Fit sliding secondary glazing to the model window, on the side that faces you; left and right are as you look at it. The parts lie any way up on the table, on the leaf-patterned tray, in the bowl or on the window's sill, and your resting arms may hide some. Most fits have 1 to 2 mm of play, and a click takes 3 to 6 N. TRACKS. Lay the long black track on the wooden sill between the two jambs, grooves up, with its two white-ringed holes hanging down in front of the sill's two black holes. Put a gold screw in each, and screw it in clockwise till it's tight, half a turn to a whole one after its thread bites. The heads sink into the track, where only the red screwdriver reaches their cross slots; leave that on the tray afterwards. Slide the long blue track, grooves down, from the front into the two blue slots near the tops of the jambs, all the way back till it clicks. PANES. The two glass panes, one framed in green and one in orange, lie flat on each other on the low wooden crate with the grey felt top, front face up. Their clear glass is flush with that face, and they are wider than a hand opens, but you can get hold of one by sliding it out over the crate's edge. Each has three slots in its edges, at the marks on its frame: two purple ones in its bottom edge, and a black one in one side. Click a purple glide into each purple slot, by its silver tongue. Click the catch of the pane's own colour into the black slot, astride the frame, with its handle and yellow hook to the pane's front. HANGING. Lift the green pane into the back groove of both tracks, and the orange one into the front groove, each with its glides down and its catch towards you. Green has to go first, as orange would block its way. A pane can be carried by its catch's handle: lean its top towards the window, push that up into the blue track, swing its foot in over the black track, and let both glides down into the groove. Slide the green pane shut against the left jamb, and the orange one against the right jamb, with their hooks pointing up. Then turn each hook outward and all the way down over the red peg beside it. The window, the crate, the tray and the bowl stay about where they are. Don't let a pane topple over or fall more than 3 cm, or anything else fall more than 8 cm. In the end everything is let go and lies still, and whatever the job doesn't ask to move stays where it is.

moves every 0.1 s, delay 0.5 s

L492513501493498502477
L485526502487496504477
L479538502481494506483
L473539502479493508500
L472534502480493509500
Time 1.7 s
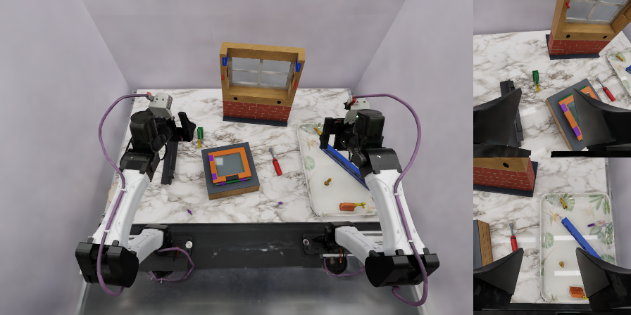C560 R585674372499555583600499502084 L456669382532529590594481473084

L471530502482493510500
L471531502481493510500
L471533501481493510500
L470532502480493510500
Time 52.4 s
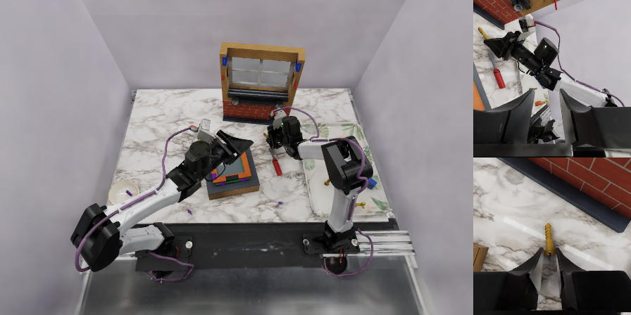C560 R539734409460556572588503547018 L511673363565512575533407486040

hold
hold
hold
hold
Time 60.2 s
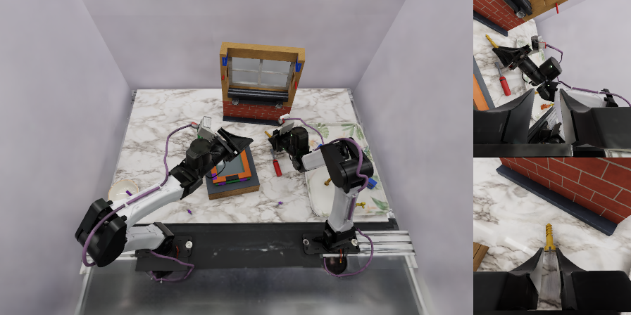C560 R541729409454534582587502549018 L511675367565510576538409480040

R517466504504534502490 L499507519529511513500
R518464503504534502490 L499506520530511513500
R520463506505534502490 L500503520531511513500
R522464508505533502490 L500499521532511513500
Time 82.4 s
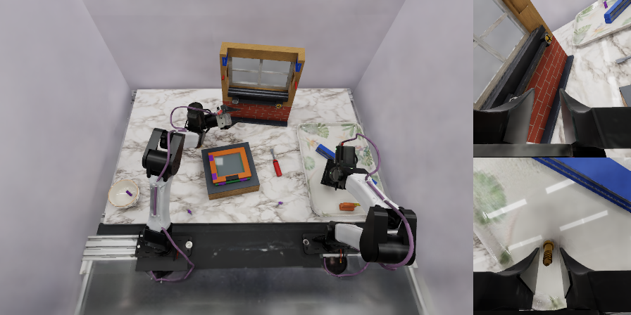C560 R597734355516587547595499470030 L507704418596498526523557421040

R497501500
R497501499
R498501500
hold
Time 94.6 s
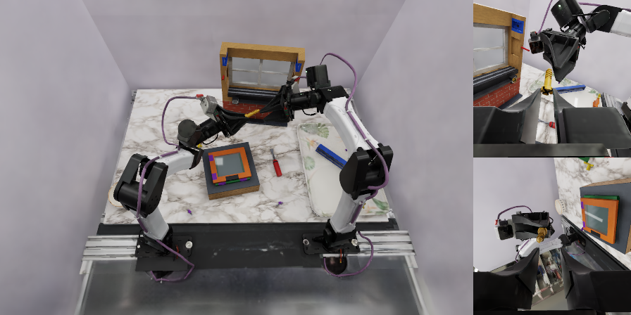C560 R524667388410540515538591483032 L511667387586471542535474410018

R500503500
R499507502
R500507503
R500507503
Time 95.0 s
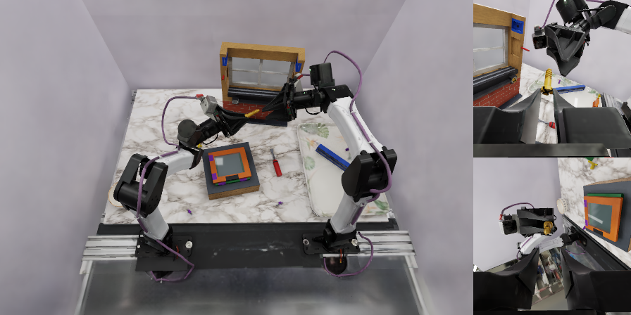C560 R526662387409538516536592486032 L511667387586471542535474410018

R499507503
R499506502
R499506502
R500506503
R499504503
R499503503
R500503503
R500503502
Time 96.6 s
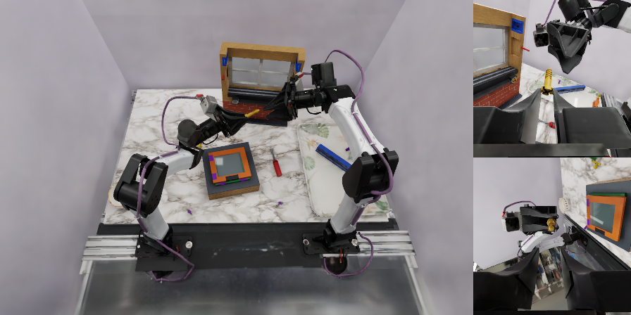C560 R526661386409537516536592487032 L511667387586471542535474410018

R499517505522493493500 L494525520498479507490
R500520506526492492500 L492533524497475509490
R501521507528491492500 L490536527497472510490
R501521507530491492500 L487537529497471511490
R500521507531490491500 L485538530497470512490
R500520507531490491500 L484540530497469513490
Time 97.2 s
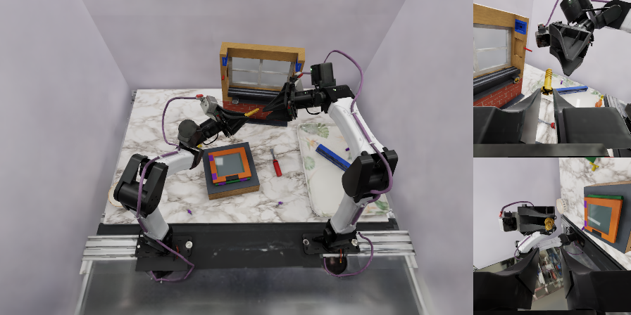C560 R526663387409538516537592492032 L510668388584471546539474412018

R499517507532490491500 L484544530496469513490
R498517506533490491500 L484548530495469514490
R498516506533490491500 L484551530494469514490
R499513506534489492500 L483547530495469514490
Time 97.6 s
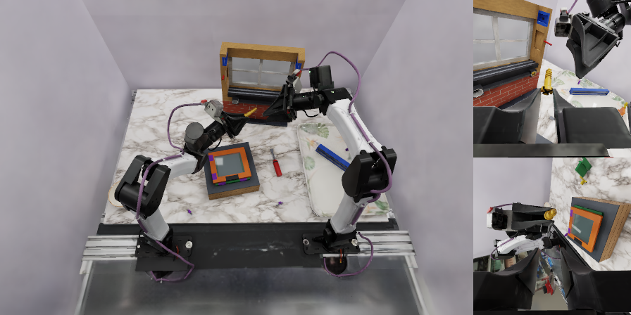C560 R527669389410540519543589515032 L510674394574478563558476423018

R499507506535489492500 L483541530496470513490
R499505506535489492500 L483534530498470512490
R499504506536490492500 L483530529499470512490
R499502505536490492500 L482531527498470512490
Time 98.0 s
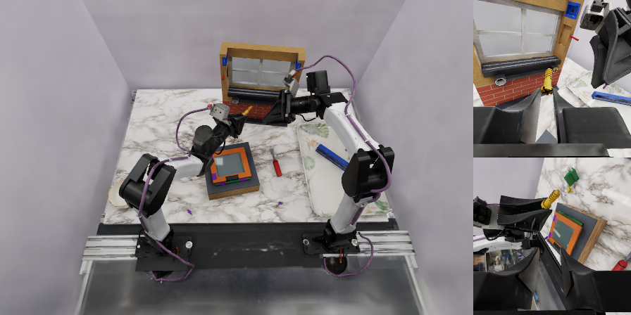C560 R528678390412542521547579539032 L508682400558484580578480440018

R499500506537490493500 L481529529498472511490
R499496507538490493500 L480526532498474511490
R499496508538489493500 L480519534498481509490
R498496508537489493500 L483514533498487507490
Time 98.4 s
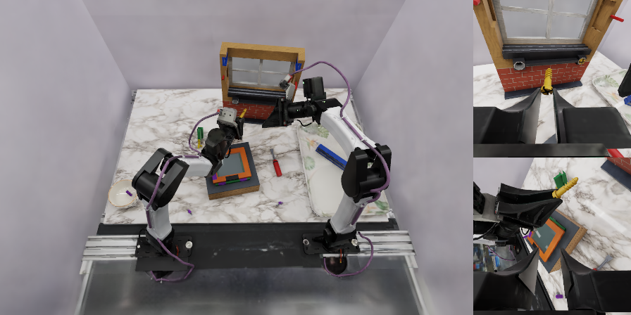C560 R528686392413543522547564560032 L506694408536494593592486463018

R498497508537489493500 L486511523498493506490
R498497508537490493500 L487510515498495505490
R498497508537490493500 L490511507498497505490
R498495509538490493500 L495512504498498505490
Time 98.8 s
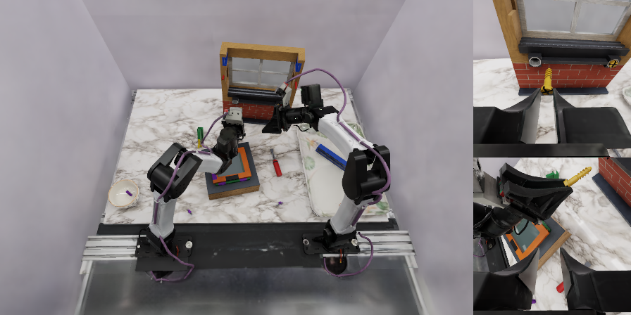C560 R528693393414543525545544578032 L504700416514496599599493485018

R498493510538490493500 L496512504498498505490
R498493510538490493500 L496512504498498505490
R497493511538490493500 L496510504498498504490
R497493511538490493500 L496505503499499503490
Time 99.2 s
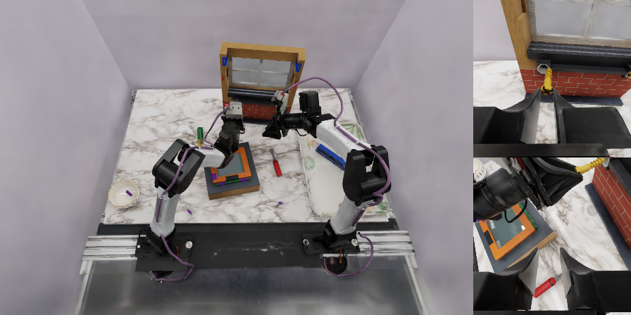C560 R529700395414542528538520590032 L501701422508496600599494492018

R497494511537490493500 L497500502
R497495511537490493500 L498498502
R498498512536490493500 L500498501
R499500512535491492500
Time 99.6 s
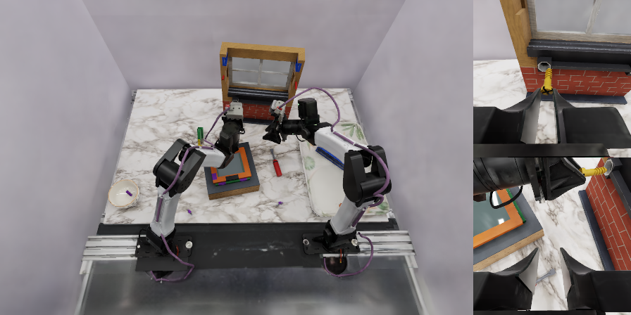C560 R529706396414540530530493595032 L501703422507497600600497493018

R498498510527493494500
R498502509524493494500
R498503509522494495500
R498505508521494495500
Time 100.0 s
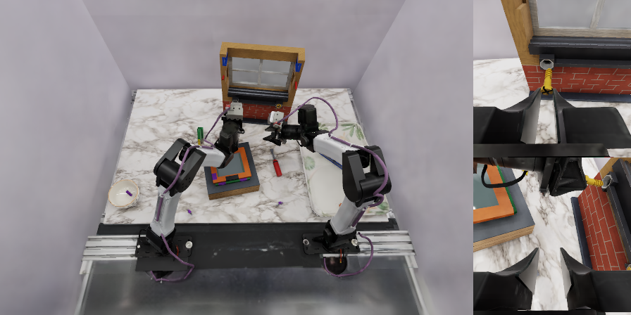C560 R530709398413537533520465591032 L500704423506498600600499494018

R498503505516496496500
R498501505515496497500
R498499505515496497500
R499502505516495497500
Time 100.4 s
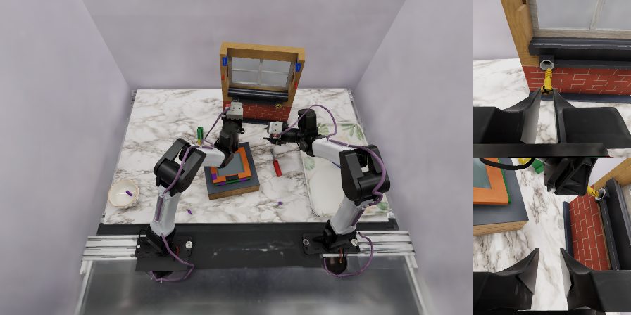C560 R530711400412533535511443581032 L500704423506498600600499494018

R498505504515495496500
R498503502512495497500
R497498501509496498500
R497495500506497500500
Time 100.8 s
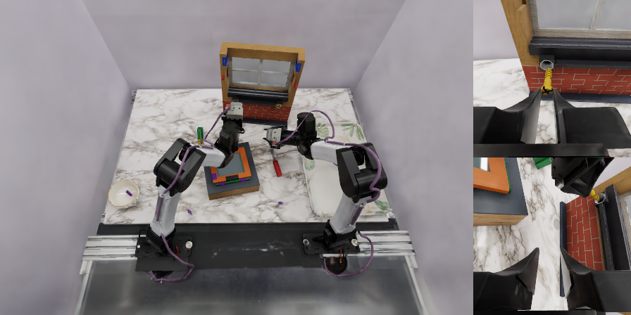C560 R530713401412531536506432573032 L500704423506498600600499494018

R497495499504498500500
R497496499503498500500
R497497498
R497497498
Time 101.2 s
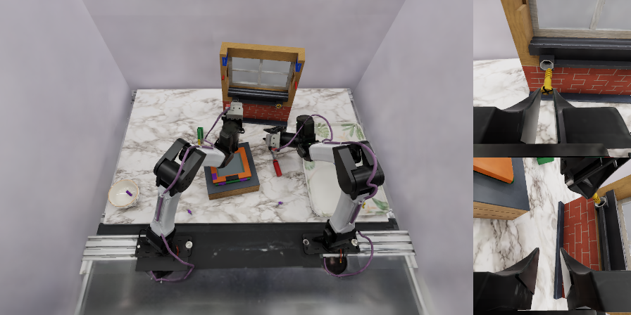C560 R530716402412531536501424565032 L500704423506498600600499494018

R498498499
R499498499
hold
hold
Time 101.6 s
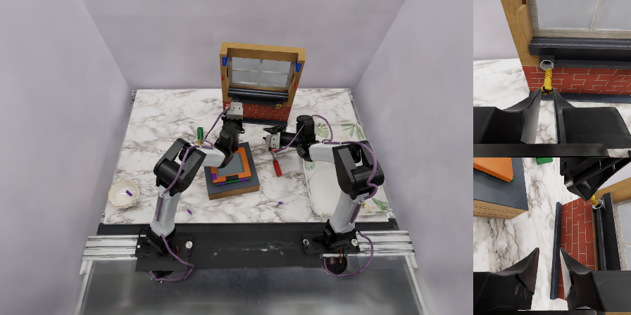C560 R530716402412530537500422563032 L500704423506498600600499494018

L499499501
L499499502
L498499503
L497498505
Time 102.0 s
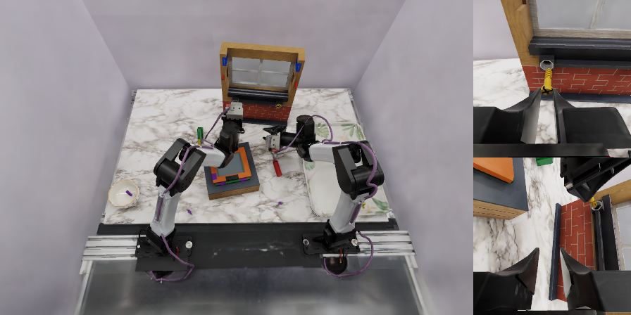C560 R530715402412529536499421562032 L500704423506498600600499494018

L496498506
L497497506
L499498505
L500499503
L501499502
L501499502
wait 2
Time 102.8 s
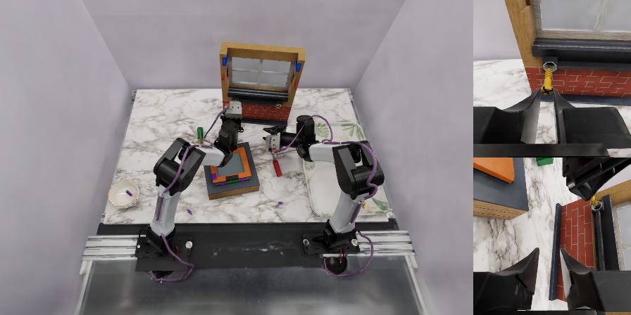C560 R530715402411529536499421562032 L498703424505498600600499495018

hold
hold
L500502499
hold
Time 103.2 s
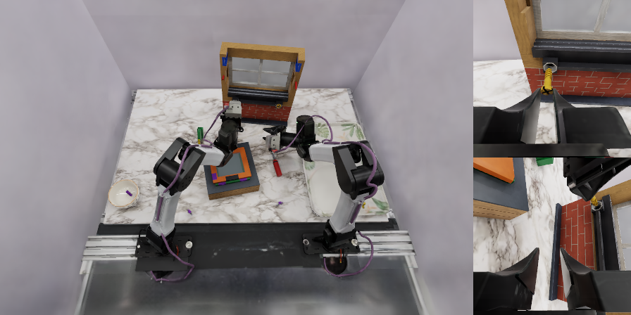C560 R530715402411529536499421562032 L499703425505498600600499494018

hold
hold
hold
hold
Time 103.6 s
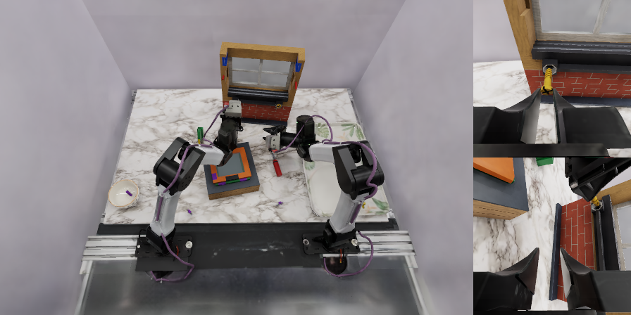C560 R530715402411529536499421562032 L499703425506497600600499494018

hold
L500499501
L501500503
L501499504
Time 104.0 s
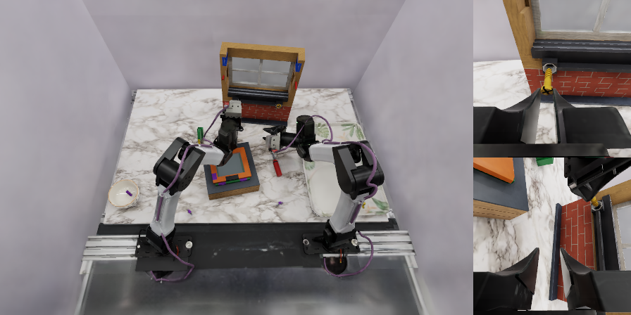C560 R530715402411529536499421562032 L499703425506498600600499494018

L501499506
L501500506
L500503506
L501504506
L501504506
L501502507
L501502506
L501502506
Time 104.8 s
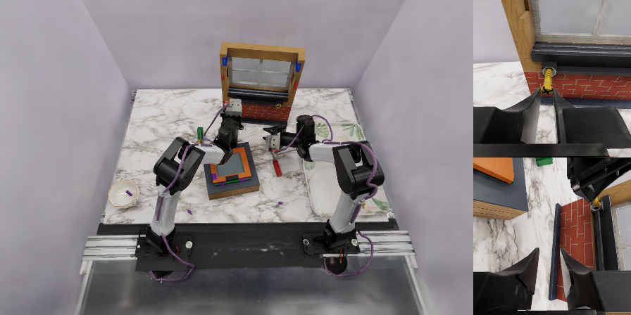C560 R530715402411529536499421562032 L499702426506497600600499494018

L501502506
L501503506
L501503506
L501502506
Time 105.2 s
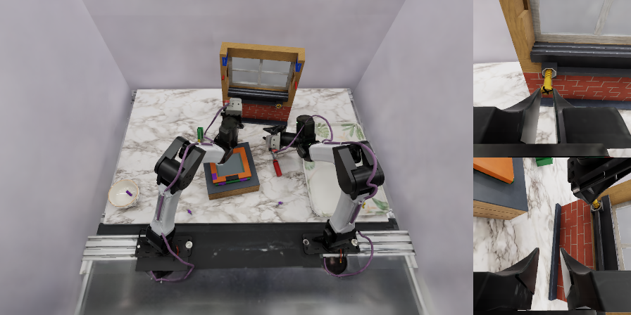C560 R530715402411529536499421562032 L499703428506498600600499494018

L501502507
L501502507
L500500500
hold
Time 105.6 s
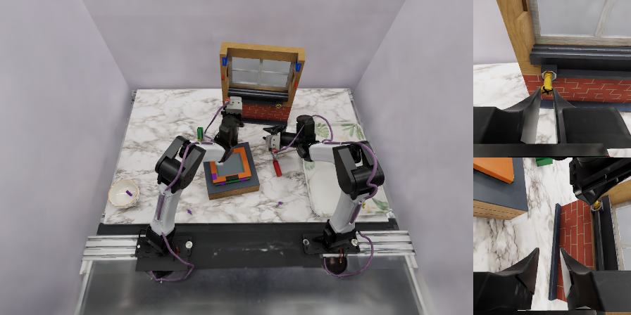C560 R530715402411529536499421562032 L499702429506498600600499494018

L500500499
L500500498
L499500497
L499500496
L499500495
L499500495
L499500495
L499500495499500492490
L498500495498500485490
L498499496498500478490
L498496499498500474490
L497495500498501472490
L497496500497501471490
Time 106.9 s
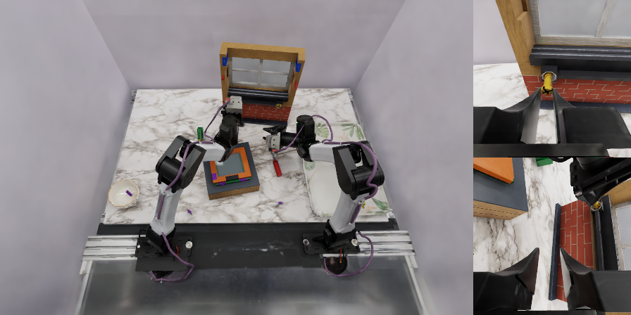C560 R530715402411529536499421562032 L499703429506498600600499494018

L497496501497501471490
L497496500497501471490
L497496500497501471490
L497497499496502471490
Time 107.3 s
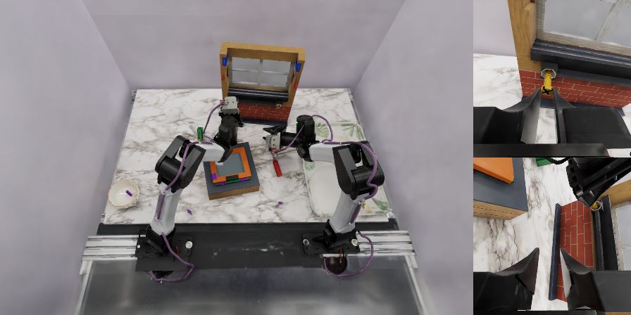C560 R530715402411529536499421562032 L499704429505499600598480495018

L498496498498502482490
L500497497499502494490
L501496496500502508490
L501496496501501517490
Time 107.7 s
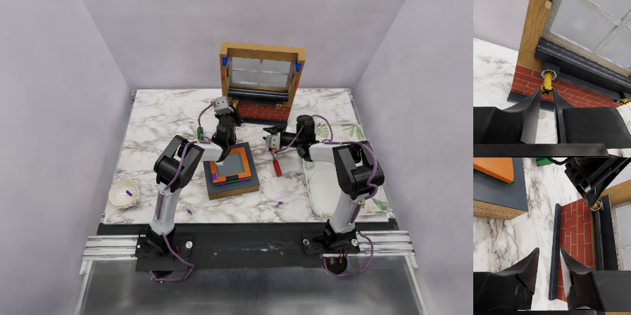C560 R530715402411529536499421562032 L499704430504500600589455496018

L501496496502501524490
L501495498503500529490
L501495500503500531490
L500494503504499532490
